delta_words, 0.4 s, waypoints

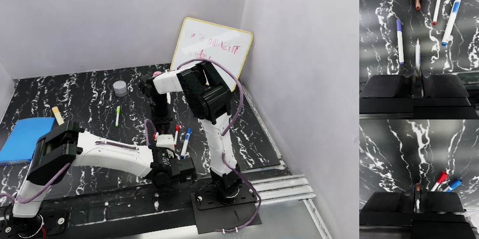R -67 744 601, 2 99 13, 100 -3 8, 11. L -56 746 414, -7 69 72, 100 4 6, 11. Camera 765, 0 75 67, 100 0 0

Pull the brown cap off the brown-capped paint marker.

R left 4 down 6 near 18 tipnear 3 ccw 1 close 11 L up 4 away 23 tipaway 3 ccw 2 tipright 2 close 11
